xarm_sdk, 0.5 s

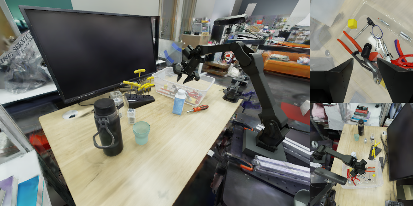R 505 -209 119, 42 -5 -91, -73 -61 -30, 46. Camera 231 575 463, 43 -71 -55, -84 -55 5
arm.set_servo_cartesian([504.9, -209.3, 118.8, -161.6, -16.8, -55.6])
arm.set_gripper_position(455)

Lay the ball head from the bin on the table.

arm.set_servo_cartesian([515.0, -204.9, 87.3, -164.3, -10.9, -76.4])
arm.set_gripper_position(452)
